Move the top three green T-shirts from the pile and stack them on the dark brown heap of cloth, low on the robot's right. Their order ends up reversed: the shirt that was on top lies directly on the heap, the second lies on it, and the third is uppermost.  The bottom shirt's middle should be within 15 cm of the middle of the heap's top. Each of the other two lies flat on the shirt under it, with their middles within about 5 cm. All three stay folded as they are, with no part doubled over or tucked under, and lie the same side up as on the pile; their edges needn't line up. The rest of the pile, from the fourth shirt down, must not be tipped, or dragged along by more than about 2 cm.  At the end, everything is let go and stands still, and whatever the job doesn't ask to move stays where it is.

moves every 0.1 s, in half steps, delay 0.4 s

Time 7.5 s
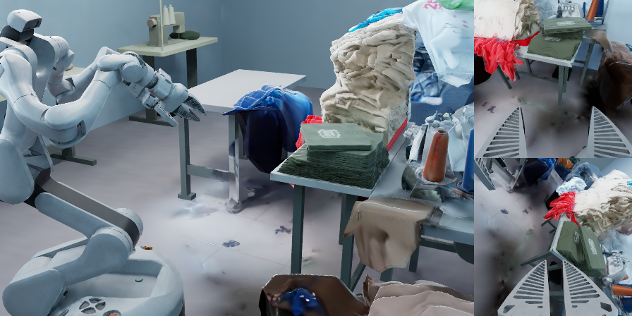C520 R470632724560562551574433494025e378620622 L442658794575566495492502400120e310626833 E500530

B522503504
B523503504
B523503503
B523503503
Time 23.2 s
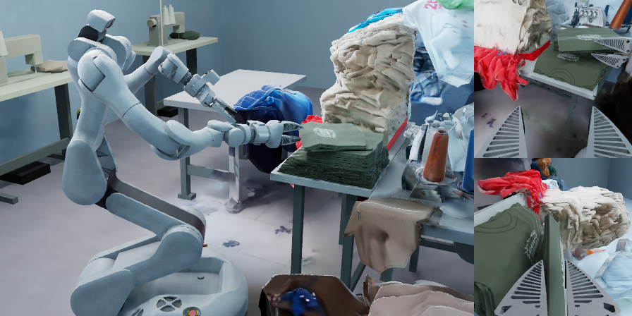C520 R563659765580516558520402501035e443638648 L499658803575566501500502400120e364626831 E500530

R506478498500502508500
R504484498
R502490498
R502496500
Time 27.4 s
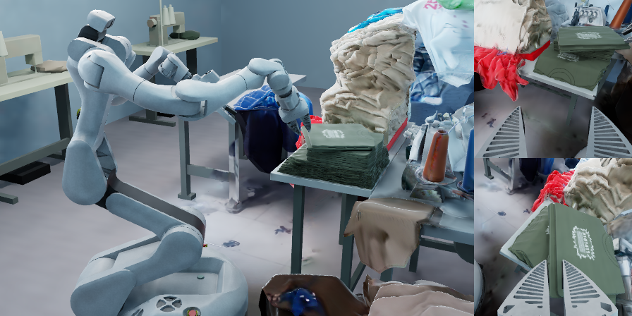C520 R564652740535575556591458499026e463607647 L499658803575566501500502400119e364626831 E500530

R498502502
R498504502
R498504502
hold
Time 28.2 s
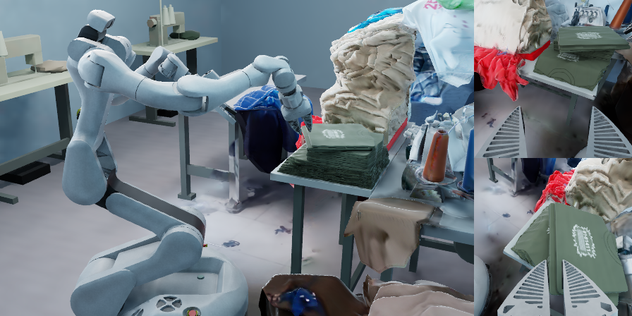C520 R564651739532576556592462500026e465605649 L499658803575566501500502400119e364626831 E500530

R513520532500500492500
R508516518
R506514514500500496500
R510512514498502494500
R506514514498502494500
R506512510
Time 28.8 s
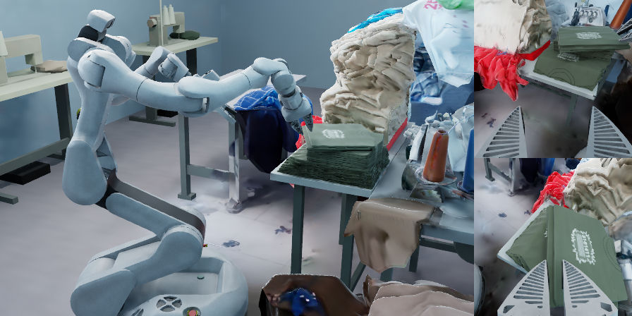C520 R566653744535575557591458500026e465606652 L499658803575566501500502400119e364626831 E500530

R504512506500500498500
R506510506
R506510506498500496500
R506508506
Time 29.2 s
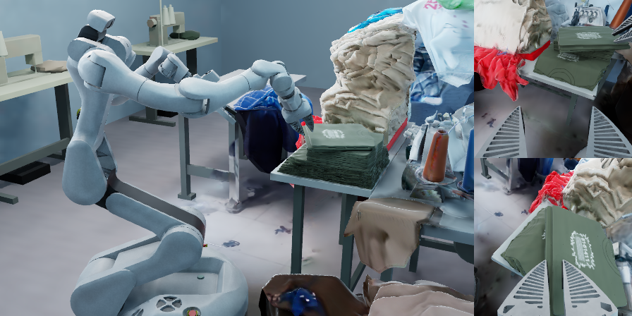C520 R567654747537574556589455499026e464608653 L499658803575566501500502400119e364626831 E500530

R504508506
R504506502
R504504500
R502502498
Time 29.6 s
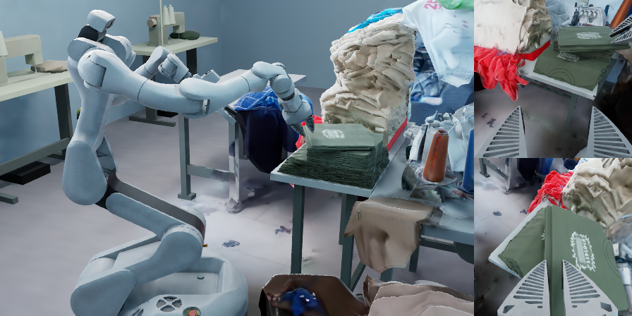C520 R568655749538573556589454500026e464608655 L499658803575566501500502400119e364626831 E500530

R502502498
R502502496
R502502496
hold
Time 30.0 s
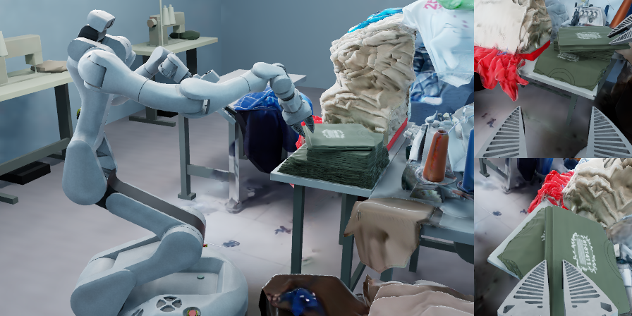C520 R569656750538573556589454500026e464608656 L499658803575566501500502400119e364626831 E500530

hold
R502504498
R504508498
R506510500
R504508502
R502506502
R504506500
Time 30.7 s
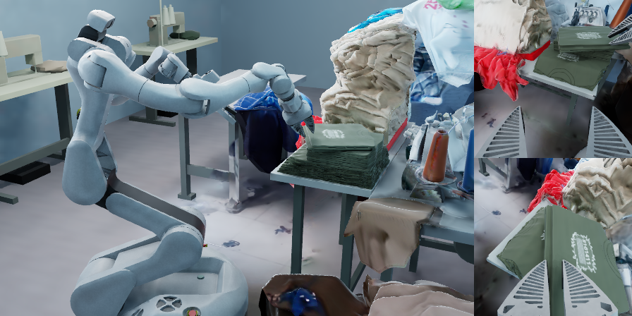C520 R569657749539573556588453500026e464609656 L499658803575566501500502400119e364626831 E500530

R504508500
R504508500
R504506502
R504506502
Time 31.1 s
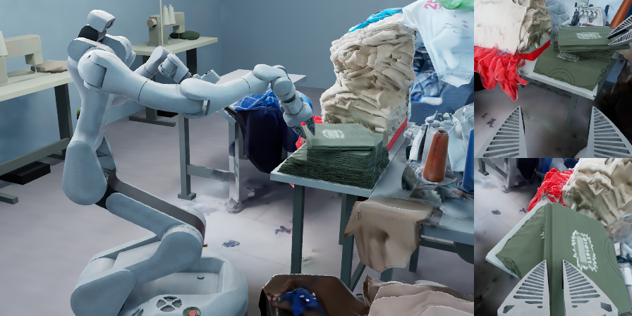C520 R570658749539573556588453500026e464609657 L499658803575566501500502400119e364626831 E500530

R504506502
R504506500
R500500500
R500500500
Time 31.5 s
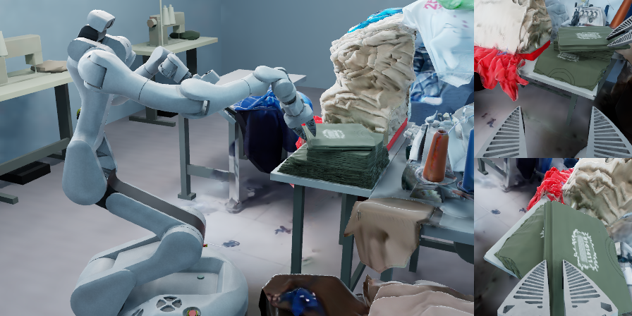C520 R571659749539573556588453500026e464609657 L499658803575566501500502400119e364626831 E500530

hold
hold
hold
hold
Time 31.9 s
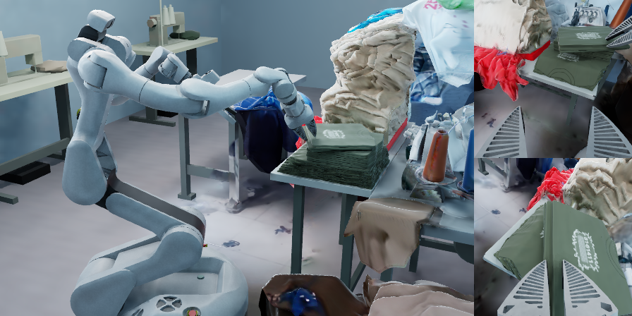C520 R571660750539573556588453500026e464609658 L499658803575566501500502400119e364626831 E500530

hold
R502502498500500500495
R504504498500500500495
R504504500500500500476
R502502502500500500479
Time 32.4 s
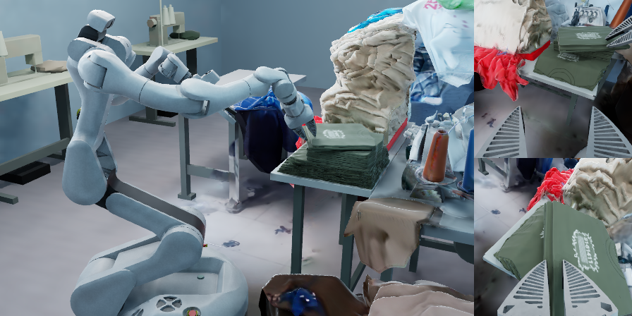C520 R571660750539573556588453500026e464609658 L499658803575566501500502400119e364626831 E500530

R500500502500500500493
R500498502500500500493
R500498502500500500493
hold
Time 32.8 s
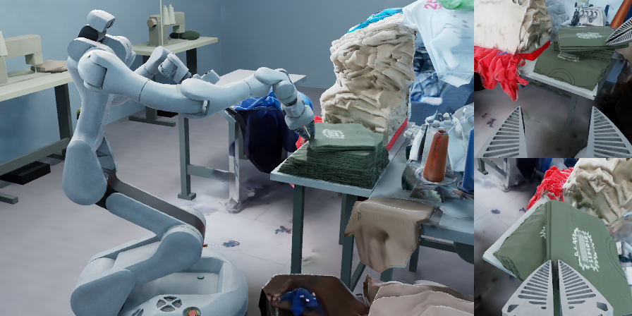C520 R571661749539573556589453500008e464609658 L499658803575566501500502400119e364626831 E500530

hold
hold
hold
hold
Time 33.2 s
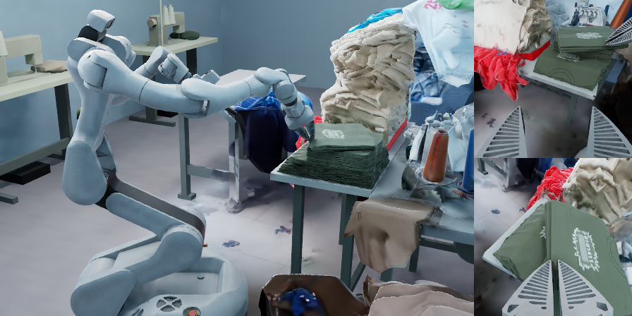C520 R571661750539573556589454500008e464609659 L499658803575566501500502400119e364626831 E500530

hold
hold
hold
hold
R498488500
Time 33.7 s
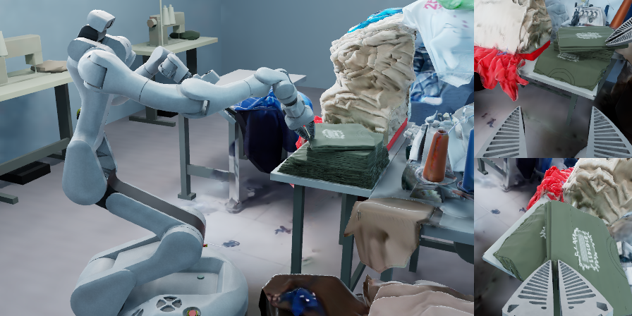C520 R571661750539573556589454500008e464609659 L499658803575566501500502400119e364626831 E500530

R494478500
R486470500
R480470500
R470478500
R468490501
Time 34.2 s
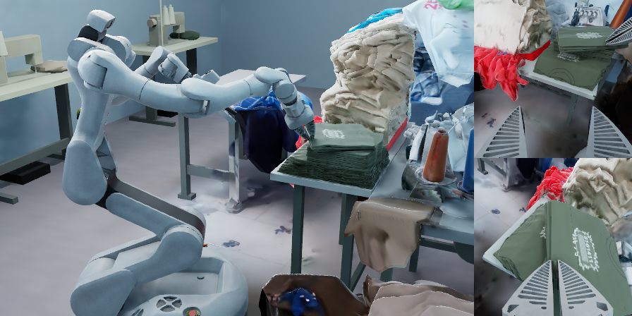C520 R571660750539574555589454500008e464609658 L499658803575566501500502400119e364626831 E500530

R476500500
R480502500
R480502500
R480504502
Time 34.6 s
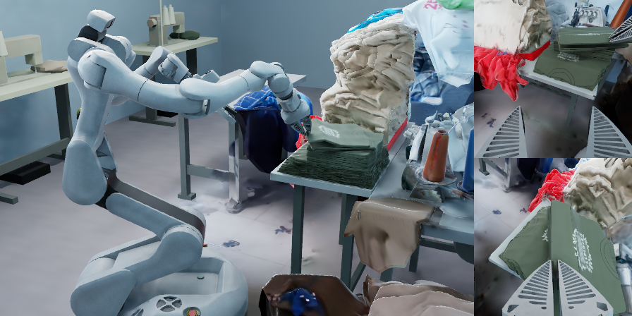C520 R567656750539574555588453500008e464609654 L499658803575566501500502400119e364626831 E500530

R484504500
R490502502
R490502502
R488502502
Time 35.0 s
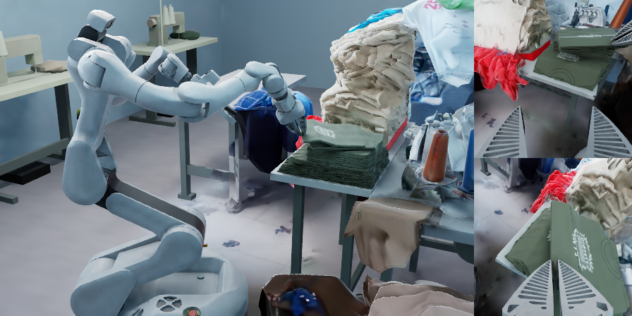C520 R563656750539574555588453500008e463611651 L499658803575566501500502400119e364626831 E500530

R488502500
R488504500
R492502502
R496500502
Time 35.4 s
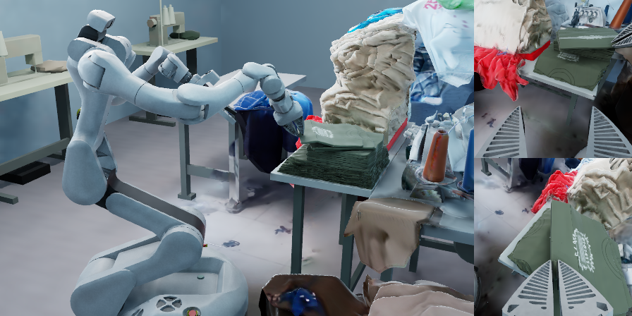C520 R561657750539574555588453500008e462612650 L499658803575566501500502400119e364626831 E500530

hold
hold
hold
hold
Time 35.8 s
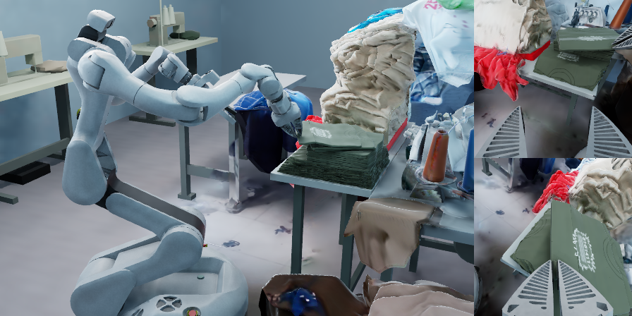C520 R559658750539574555588453500008e462613649 L499658803575566501500502400119e364626831 E500530

hold
R492500500
R486504500
R486508500
R490508498
R494504498500500500519
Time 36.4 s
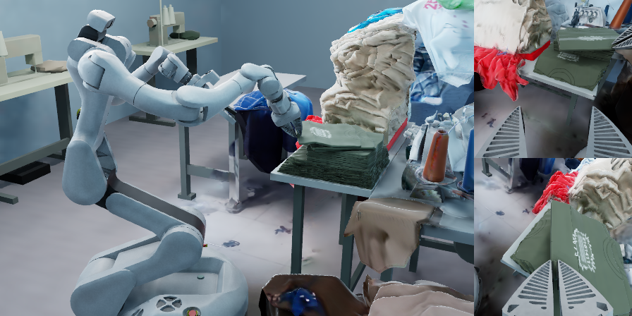C520 R559658750539573556588453500008e461613649 L499658803575566501500502400119e364626831 E500530

R498502500500500500519
R500500500500500500516
hold
hold
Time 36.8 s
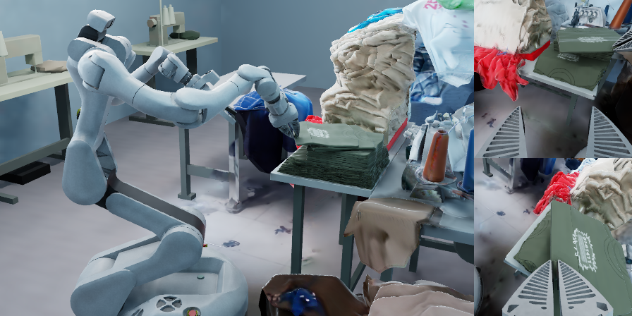C520 R556659750539573556588453500009e461614648 L499658803575566501500502400119e364626831 E500530

hold
hold
R492500506500500486517
R482498512500500470517
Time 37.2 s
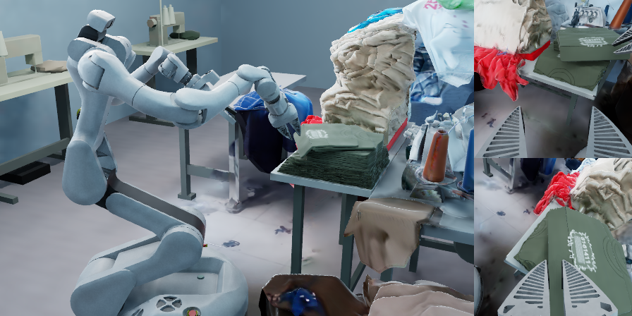C520 R556659750539573556588453500025e461614647 L499658803575566501500502400119e364626831 E500530

R476506518497500464510
R474516522497500464500
R478516530499500462500
R481518534499498462500
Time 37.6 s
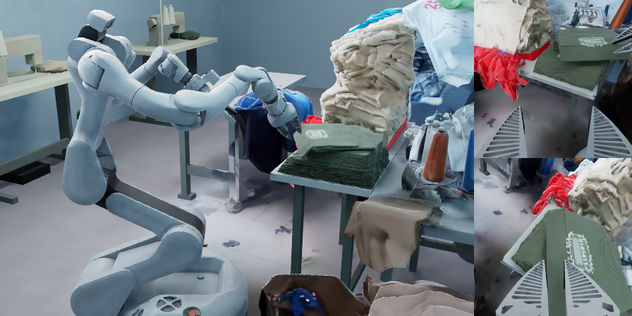C520 R556657751544570556585447499036e459616646 L499658803575566501500502400119e364626831 E500530

R485518534499498464500
R488514530499500468500
R488510526500500478500
R490508522500498482500
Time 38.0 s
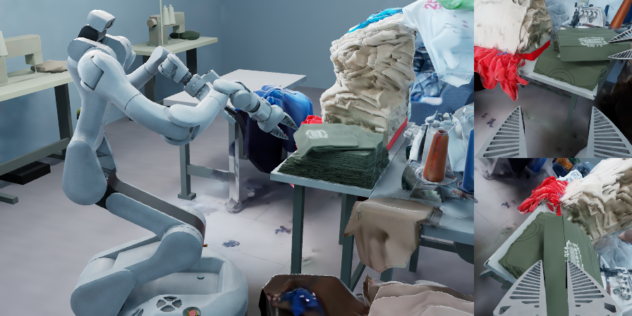C520 R553658756562556555567426499041e452626642 L499658803575566501500502400119e364626831 E500530

R496506518498498480500
R494510516498500482500
R494506516500500486500
R496506512500500490500
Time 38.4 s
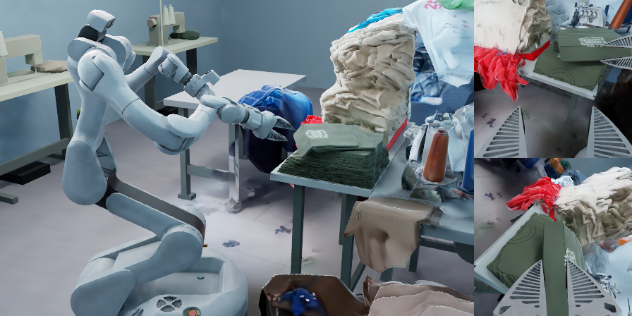C520 R552660761572542555551414500041e446633642 L499658803575566501500502400119e364626831 E500530

R498508508500498486500
R498508510500498480500
R494512512498498480500
R494510510498498490500
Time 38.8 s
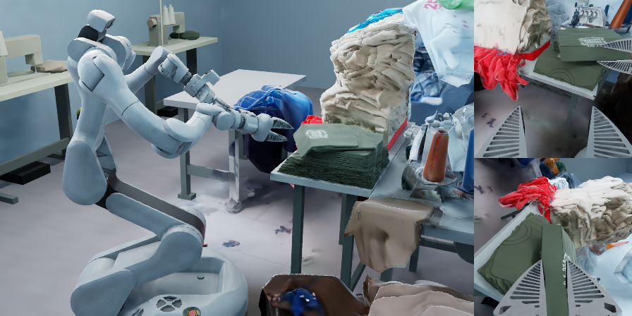C520 R551660764577534555541409500041e443636644 L499658803575566501500502400119e364626831 E500530

R494504508
R496500506
R496500506
R496500506
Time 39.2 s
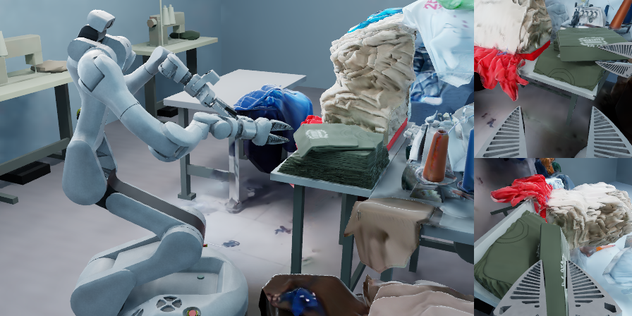C520 R552661765580525554530405500041e441639645 L499658803575566501500502400119e364626831 E500530

R496500504
R498500504
hold
hold
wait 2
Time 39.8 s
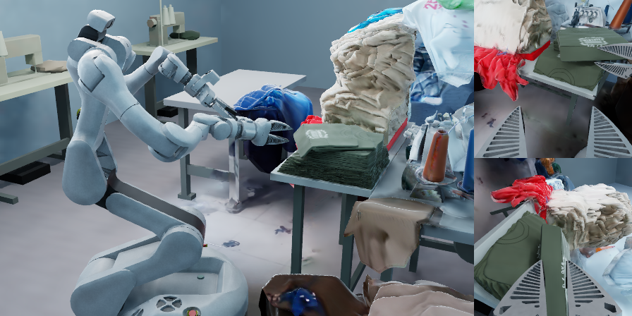C520 R551661765580525555529404501041e441639645 L499658803575566501500502400119e364626831 E500530

R504508498500500502517
R508518498500500504517
R522526498500500504514
R534526499502502502506
R540516499502502498500
R538508501
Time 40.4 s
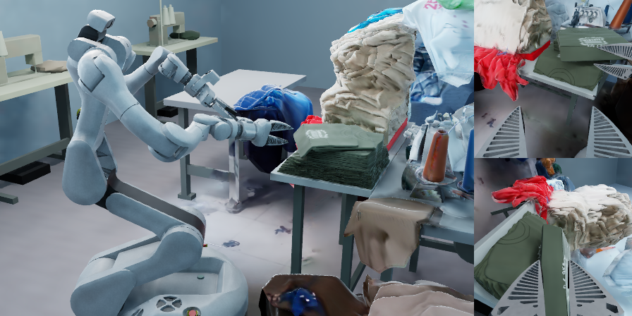C520 R551663765580525555530404501053e441639645 L499658803575566501500502400119e364626831 E500530

R536498499500500496500
R536488499
R520480500502500490495
R506470498502500486495
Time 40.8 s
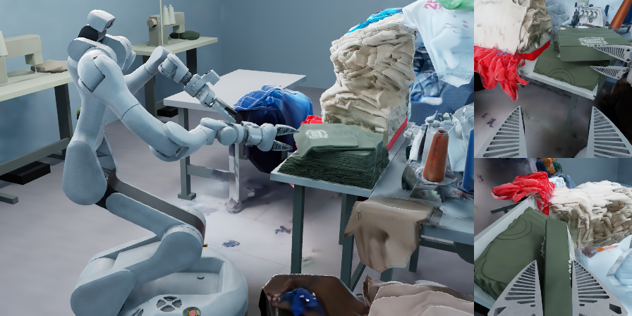C520 R557667765580525555530405501061e441639648 L499658803575566501500502400119e364626831 E500530

R492472498500500488485
R486476498500502490488
R490476496500502494479
R494478496500502498486
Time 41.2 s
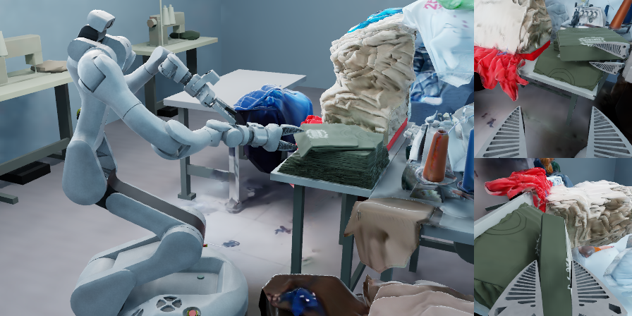C520 R562665766581521555525403501058e442639650 L499658803575566501500502400119e364626831 E500530

R500474494500502502466
R504470494500502502474
R510460494500502506491
R512454494502502508493
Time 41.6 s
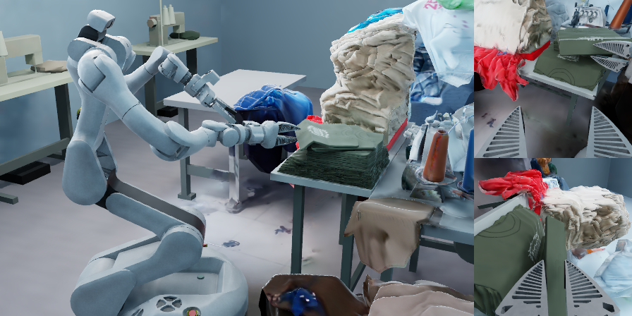C520 R559661766582517555519402501031e442639648 L499658803575566501500502400119e364626831 E500530

R512462494502502504493
R508482494500502500493
R506492494
R506494494
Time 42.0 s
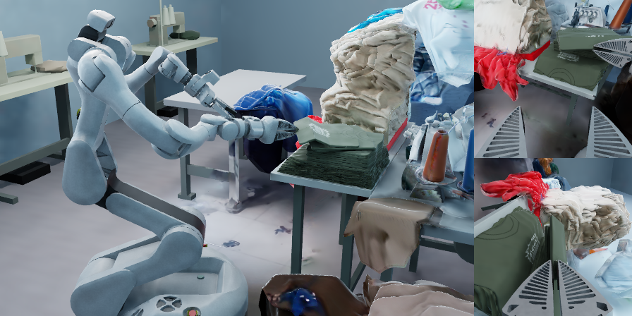C520 R559656766581520555523403502008e443637647 L499658803575566501500502400119e364626831 E500530

R506494496
R504494496
R504496496
hold
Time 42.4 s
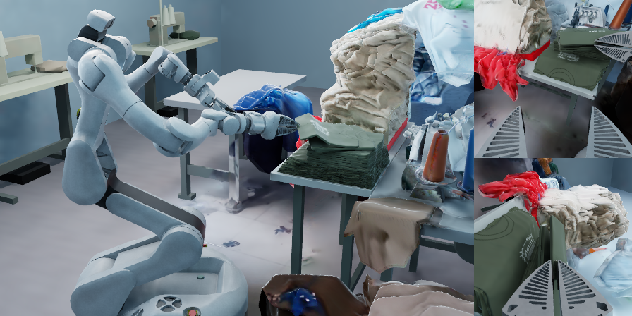C520 R560653766581521555524403501008e444636647 L499658803575566501500502400119e364626831 E500530

hold
hold
R496454498500500514493
R492408498500500528493
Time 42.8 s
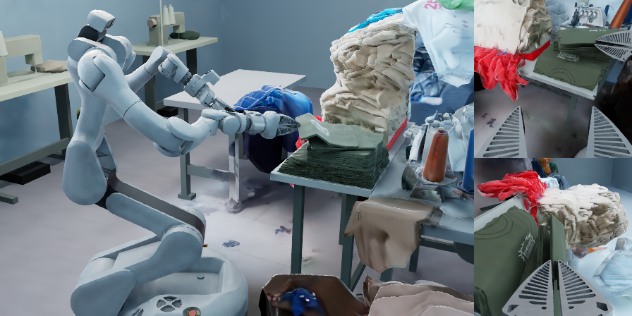C520 R560653766581520555524403501008e445635647 L499658803575566501500502400119e364626831 E500530

R482368500502500524493
R468372503502500518493
R452380499502500512493
R444382495500500508493
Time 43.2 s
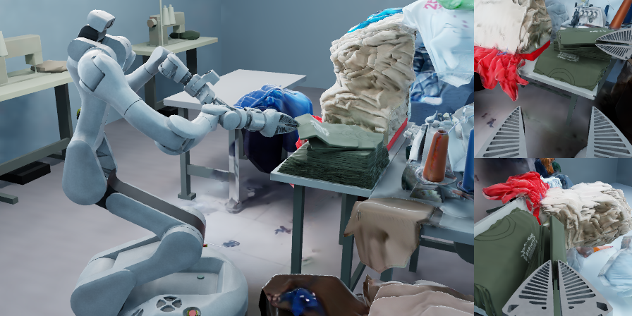C520 R559649765579527555532405501008e447633646 L499658803575566501500502400119e364626831 E500530

R440390479500498506493
R443390465502500504493
R451402447
R457410437
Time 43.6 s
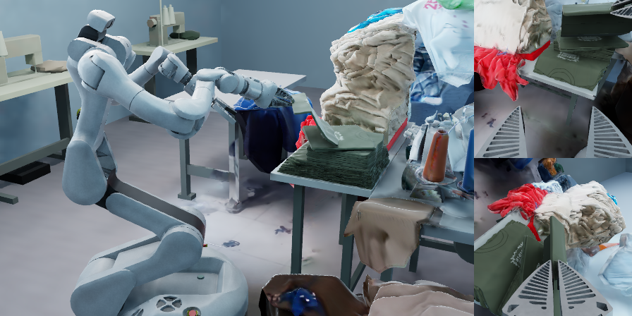C520 R552627765575538555545410501008e456621646 L499658803575566501500502400119e364626831 E500530

R477446456
R496480482
hold
hold
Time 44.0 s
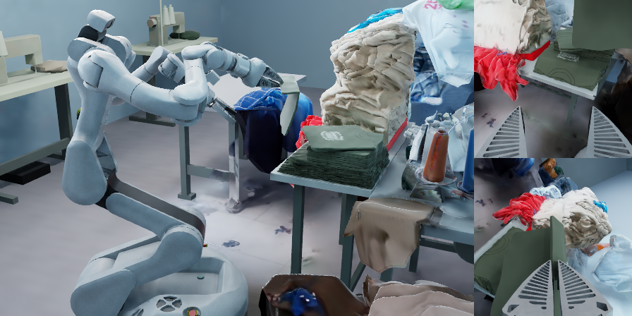C520 R541607757573540555548412500008e461611641 L499658803575566501500502400119e364626831 E500530

hold
hold
hold
hold
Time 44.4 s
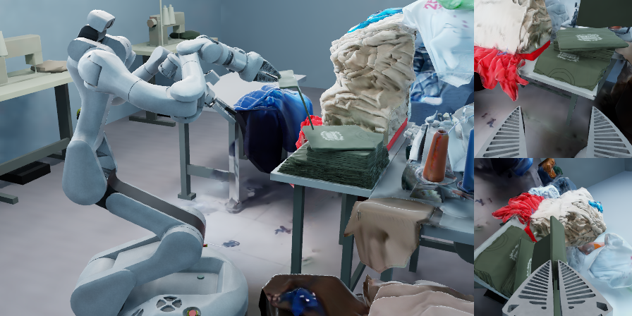C520 R539603753574540555547412500008e461607638 L499658803575566501500502400119e364626831 E500530

hold
hold
hold
hold
